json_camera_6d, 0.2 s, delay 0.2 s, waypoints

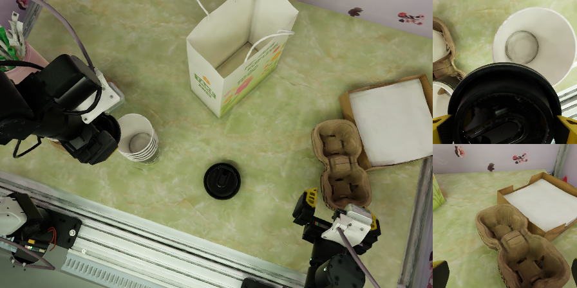R 237 114 695, 35 -76 54, 93 36 -10, 92. L -231 -24 678, 16 10 98, 69 70 -18, 73. Camera 888, -1 -24 -97
{"right": {"position": [0.237, 0.114, 0.695], "rotation": [0.124, -0.539, -0.833, 0.927, 0.363, -0.096], "gripper": 0.092}, "left": {"position": [-0.231, -0.024, 0.678], "rotation": [0.702, -0.711, -0.043, 0.694, 0.696, -0.183], "gripper": 0.073}}

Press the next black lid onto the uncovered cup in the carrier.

{"right": {"position": [0.238, 0.114, 0.694], "rotation": [0.126, -0.536, -0.835, 0.926, 0.365, -0.094], "gripper": 0.093}, "left": {"position": [-0.302, -0.044, 0.688], "rotation": [0.549, -0.836, -0.011, 0.826, 0.545, -0.142], "gripper": 0.072}}
